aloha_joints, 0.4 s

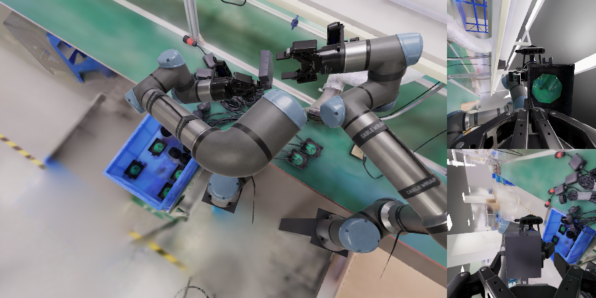R joints -43 -89 -101 -26 140 61, 342 212 685, -20 90 -38, 8 -37 -92, 88. L joints -24 -88 -114 -185 56 106, 301 237 639, 21 -90 37, -9 36 93, 3. Camera -112 215 1239, 28 11 -96, 35 -94 0
[-0.422, -1.530, -1.991, -3.230, 0.975, 1.845, 0.04, -0.743, -1.548, -1.760, -0.459, 2.437, 1.063, 1.00]

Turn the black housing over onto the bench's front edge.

[-0.422, -1.530, -1.991, -3.230, 0.975, 1.845, 0.00, -0.722, -1.564, -1.755, -0.434, 2.427, 1.081, 1.00]
